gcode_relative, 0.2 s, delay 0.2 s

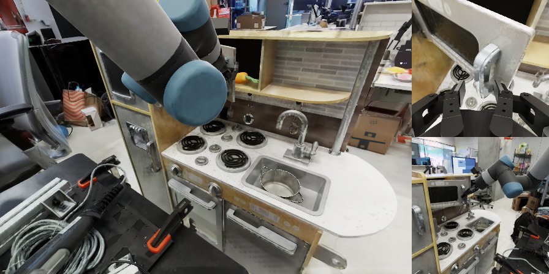R 668 18 389, 71 29 -64, 38 -93 0, 42. Camera 195 -331 571, 63 55 -54, 63 -78 -5

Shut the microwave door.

G91 G1 X10.7 Y-4.9 Z0.5 A0.1 B0.0 C1.5 S42.3
